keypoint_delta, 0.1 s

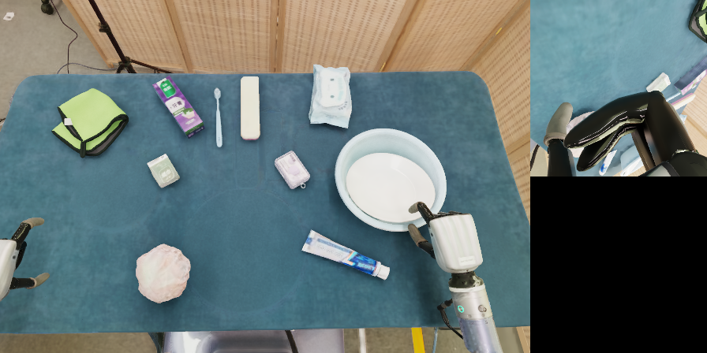R 316 685 175, -55 67 50, -13 -66 74, 27, tips -16 97 115, -33 121 140, -31 82 86, -44 80 72, -56 85 58. L -442 665 108, 44 78 44, 0 -49 87, 100, tips 26 62 138, 36 149 138, 39 76 92, 48 77 72, 67 76 67. Camera 806, 1 93 37, 100 -1 0

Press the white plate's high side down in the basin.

R502484509505514473501515489t500500500i500500500l500500500 L500500500500498504500502496t500500500
